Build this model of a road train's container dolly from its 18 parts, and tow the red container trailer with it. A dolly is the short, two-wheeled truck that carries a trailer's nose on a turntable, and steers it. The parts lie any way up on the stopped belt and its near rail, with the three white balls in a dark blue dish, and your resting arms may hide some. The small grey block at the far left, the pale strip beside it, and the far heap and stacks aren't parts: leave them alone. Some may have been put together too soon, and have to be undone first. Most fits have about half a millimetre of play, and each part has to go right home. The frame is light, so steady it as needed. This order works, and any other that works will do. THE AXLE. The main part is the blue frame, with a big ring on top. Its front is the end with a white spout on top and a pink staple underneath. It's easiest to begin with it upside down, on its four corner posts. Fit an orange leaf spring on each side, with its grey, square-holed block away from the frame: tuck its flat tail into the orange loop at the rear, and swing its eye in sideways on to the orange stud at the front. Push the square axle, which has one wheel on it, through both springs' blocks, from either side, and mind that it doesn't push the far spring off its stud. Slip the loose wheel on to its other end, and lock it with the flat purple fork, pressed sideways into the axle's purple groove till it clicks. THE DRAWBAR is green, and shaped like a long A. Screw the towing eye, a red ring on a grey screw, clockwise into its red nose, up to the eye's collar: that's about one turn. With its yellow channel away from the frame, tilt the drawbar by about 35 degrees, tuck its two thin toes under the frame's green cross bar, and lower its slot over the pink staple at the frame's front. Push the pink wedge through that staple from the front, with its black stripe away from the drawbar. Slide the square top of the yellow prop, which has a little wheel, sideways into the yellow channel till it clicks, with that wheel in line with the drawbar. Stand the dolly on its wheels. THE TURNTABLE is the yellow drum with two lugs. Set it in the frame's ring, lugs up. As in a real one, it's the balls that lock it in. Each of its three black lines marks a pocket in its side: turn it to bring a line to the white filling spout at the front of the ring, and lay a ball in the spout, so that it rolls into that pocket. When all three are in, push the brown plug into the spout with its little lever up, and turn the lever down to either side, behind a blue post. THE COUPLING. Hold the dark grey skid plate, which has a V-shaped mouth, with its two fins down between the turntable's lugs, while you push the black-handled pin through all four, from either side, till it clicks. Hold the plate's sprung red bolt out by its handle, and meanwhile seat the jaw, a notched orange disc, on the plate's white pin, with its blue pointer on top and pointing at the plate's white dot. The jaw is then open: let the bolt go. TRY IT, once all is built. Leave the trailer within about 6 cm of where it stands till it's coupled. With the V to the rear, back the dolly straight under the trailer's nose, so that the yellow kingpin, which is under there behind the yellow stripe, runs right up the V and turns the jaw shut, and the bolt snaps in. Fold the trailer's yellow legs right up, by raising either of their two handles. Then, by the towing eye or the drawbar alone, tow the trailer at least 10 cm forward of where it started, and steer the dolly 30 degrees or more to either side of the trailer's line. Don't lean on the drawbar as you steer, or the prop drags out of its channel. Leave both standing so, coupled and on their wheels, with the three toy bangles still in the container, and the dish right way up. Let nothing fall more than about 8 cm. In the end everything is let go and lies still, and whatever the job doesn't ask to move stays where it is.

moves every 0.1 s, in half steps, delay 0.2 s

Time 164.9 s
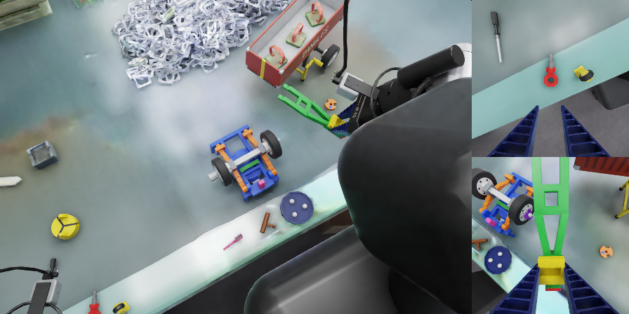C569 R557694344446583517537506593033e651627305 L418707235499598518600500505034e452620171

R496508500507486499490
R497504501503494499490e497510496
Re497510496
hold
hold
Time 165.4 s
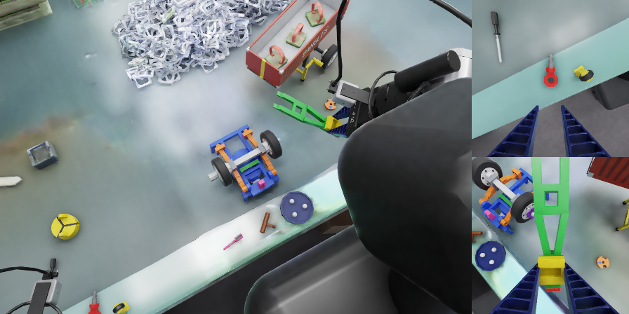C569 R556695344445582516528501596033e650628305 L418707235499598518600500505034e452621171

hold
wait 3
L499522502507500499528
L501538503513500500528
L503540499513498500516
L501522498506500501500
